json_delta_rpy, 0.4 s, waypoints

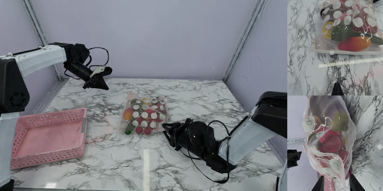R 292 -102 60, 73 59 -33, -26 -21 -94, 35. L 452 176 157, 3 -70 -71, -99 9 -13, 0. Camera -89 2 574, 76 -1 -65, 0 -100 2

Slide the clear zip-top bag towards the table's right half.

{"right": {"position": {"x": -26.7, "y": -22.6, "z": 29.4}, "rotation": {"roll": -4.9, "pitch": 1.6, "yaw": 2.3}, "grip": 0.38}, "left": {"position": {"x": 20.5, "y": -27.7, "z": -25.6}, "rotation": {"roll": -0.5, "pitch": -2.7, "yaw": 2.9}}}
